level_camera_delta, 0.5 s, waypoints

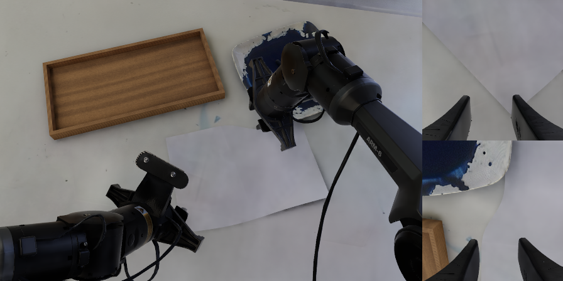R 93 553 294, -16 97 17, 31 22 -92, 33. L -69 564 120, 23 91 35, 86 -2 -52, 34. Camera 644, 0 92 40, 100 0 0

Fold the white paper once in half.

R472521503490507500499 L519507487501500502499
